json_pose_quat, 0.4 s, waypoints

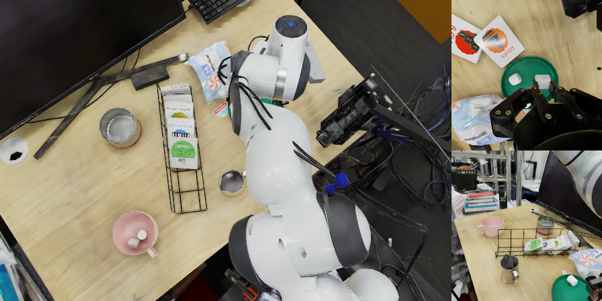R 494 -342 121, -9 5 -100, -85 52 10, 25. Camera 327 44 1170, 14 -15 -98, -71 -71 1
{"arm": {"position": [0.494, -0.342, 0.121], "rotation": [0.026, 0.489, -0.871, -0.041], "gripper": 0.025}}

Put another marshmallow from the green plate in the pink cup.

{"arm": {"position": [0.499, -0.245, 0.162], "rotation": [0.022, 0.467, -0.883, -0.034]}}
